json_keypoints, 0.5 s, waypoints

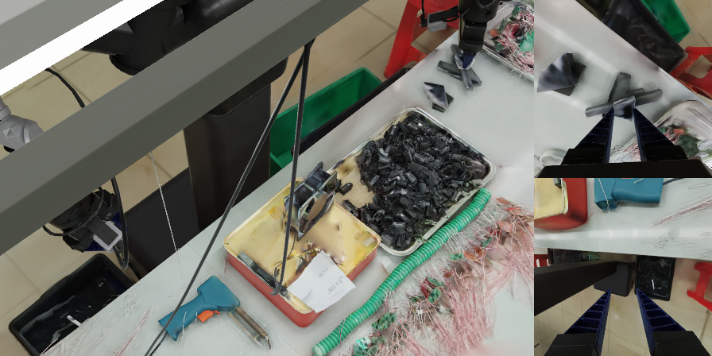R 34 -392 83, 20 35 -91, 9 -94 -34, 47. L 189 552 38, 0 0 -100, -59 80 0, 35. Camera 717 -630 1227, -42 40 -82, 69 72 0
{"right": {"points": [10.0, -433.9, 192.7, 30.7, -360.4, 94.2, 36.9, -422.9, 71.5]}, "left": {"points": [189.3, 552.0, 158.5, 172.9, 574.1, 38.5, 205.8, 529.6, 38.5]}}

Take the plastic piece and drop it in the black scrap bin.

{"right": {"points": [10.0, -433.9, 193.3, 30.7, -359.1, 95.6, 36.9, -422.9, 72.0]}, "left": {"points": [188.9, 552.1, 180.5, 183.5, 559.9, 60.5, 195.3, 543.8, 60.5]}}
